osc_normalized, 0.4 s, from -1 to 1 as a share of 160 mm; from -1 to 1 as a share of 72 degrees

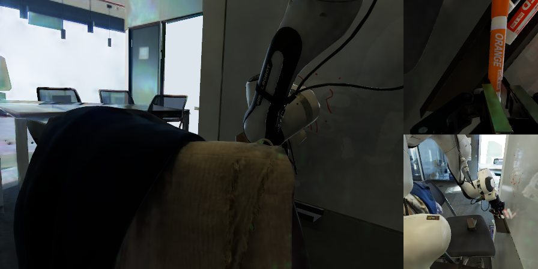R 500 -315 172, -1 -44 -90, 61 -72 34, 16. Camera 103 403 439, 71 -68 -15, -69 -73 5

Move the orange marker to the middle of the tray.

[-0.141, -0.060, -0.049, 0.010, -0.099, -0.235, 0.99]
